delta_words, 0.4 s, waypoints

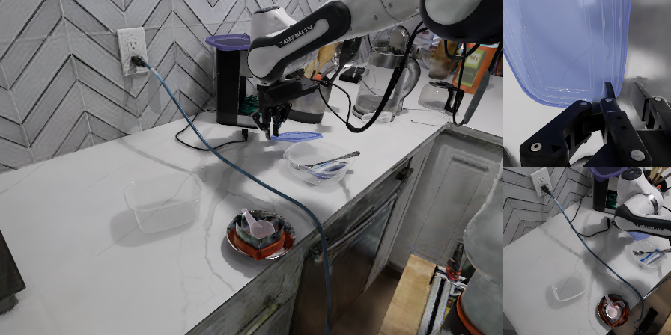R 84 433 887, 13 99 8, -85 16 -50, 24. Camera 470, 3 53 85, 100 -5 0

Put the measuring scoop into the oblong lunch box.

R left 6 up 86 near 87 tipnear 5 ccw 5 tipleft 8 close 1
